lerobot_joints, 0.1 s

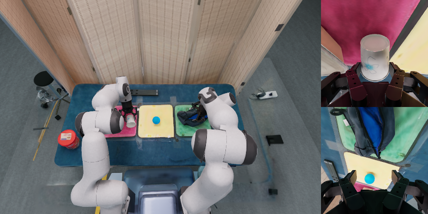R joints 27 7 -40 -134 51 128 -17, 510 -266 169, 15 53 -84, -96 -14 -26, 70. L joints 1 44 -4 -89 -7 95 -58, 532 193 60, -61 -13 -78, 22 -97 -1, 57. Camera -93 -24 1251, 53 -1 -85, -1 -100 1
{"right_j1.pos": 26.5, "right_j2.pos": 7.3, "right_j3.pos": -40.3, "right_j4.pos": -134.3, "right_j5.pos": 51.3, "right_j6.pos": 128.5, "right_j7.pos": -17.3, "right_grip.pos": 83, "left_j1.pos": 0.6, "left_j2.pos": 43.6, "left_j3.pos": -3.9, "left_j4.pos": -89.0, "left_j5.pos": -6.7, "left_j6.pos": 95.4, "left_j7.pos": -57.9, "left_grip.pos": 67}

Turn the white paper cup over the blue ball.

{"right_j1.pos": 26.5, "right_j2.pos": 7.3, "right_j3.pos": -40.3, "right_j4.pos": -134.3, "right_j5.pos": 51.3, "right_j6.pos": 128.5, "right_j7.pos": -17.3, "right_grip.pos": 83, "left_j1.pos": 0.7, "left_j2.pos": 40.9, "left_j3.pos": -3.8, "left_j4.pos": -89.3, "left_j5.pos": -6.8, "left_j6.pos": 92.9, "left_j7.pos": -58.2, "left_grip.pos": 67}
